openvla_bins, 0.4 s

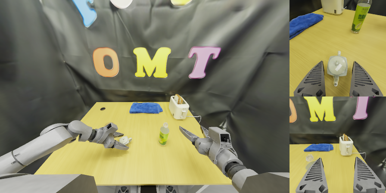R 279 190 499, -1 -16 99, 100 -1 1, 119. L -149 330 609, 55 51 66, 50 44 -75, 105. Base. Camera 648, 1 -86 -50

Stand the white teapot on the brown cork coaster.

128 128 128 128 128 128 252 132 132 133 128 128 128 223 128 128 128
